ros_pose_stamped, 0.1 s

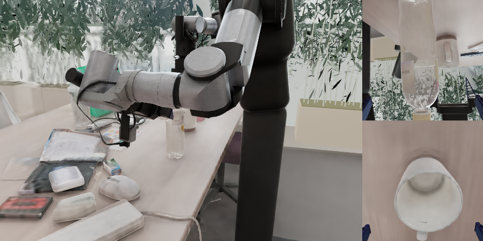R 274 -167 161, 0 -1 -100, -100 -4 0, 103. L 253 209 179, -15 -82 -56, 98 -20 3, 103. Camera -87 1016 450, 29 -90 -31, -95 -31 0
right_pose: {position: {x: 0.2742, y: -0.1673, z: 0.1609}, orientation: {x: 0.721, y: -0.693, z: 0.005, w: 0.004}}
right_gripper: {position: 0.1034}
left_pose: {position: {x: 0.2528, y: 0.2086, z: 0.1791}, orientation: {x: 0.689, y: 0.552, z: -0.355, w: 0.309}}
left_gripper: {position: 0.1034}

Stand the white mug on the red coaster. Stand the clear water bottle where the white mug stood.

right_pose: {position: {x: 0.2679, y: -0.1647, z: 0.1590}, orientation: {x: 0.709, y: -0.705, z: -0.003, w: 0.001}}
left_pose: {position: {x: 0.2459, y: 0.2063, z: 0.1781}, orientation: {x: 0.670, y: 0.562, z: -0.373, w: 0.310}}
